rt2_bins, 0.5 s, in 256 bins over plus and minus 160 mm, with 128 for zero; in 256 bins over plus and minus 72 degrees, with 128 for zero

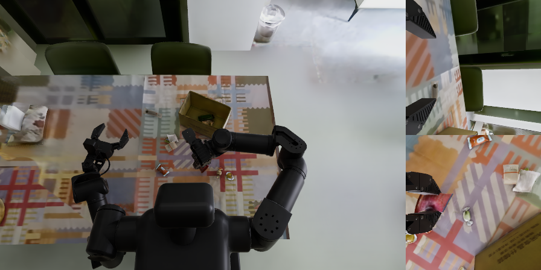R 297 -62 91, 0 1 -100, 50 -87 -1, 31. L 483 349 151, 93 -25 -27, -26 -97 -2, 108. Camera 30 -44 1237, 34 -2 -94, -2 -100 1

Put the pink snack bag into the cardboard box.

0 212 111 195 135 113 113 193 128 128 128 128 128 128 0
